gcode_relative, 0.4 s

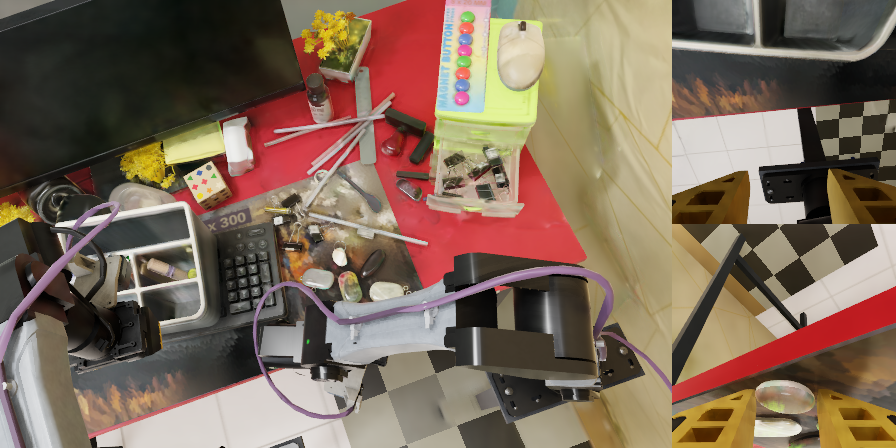R 160 -1 14, 27 -23 -94, 57 82 -4, 28. L 203 288 199, -1 0 -100, -9 -100 0, 36. Camera 0 3 865, 37 -2 -93, -32 -94 -11

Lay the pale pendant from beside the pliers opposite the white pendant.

T1 G91 G1 X0.0 Y-0.3 Z0.6 A-0.1 B-0.2 C0.2 S0.0
T2 G91 G1 X0.0 Y0.0 Z0.0 A0.0 B0.0 C0.0 S36.6
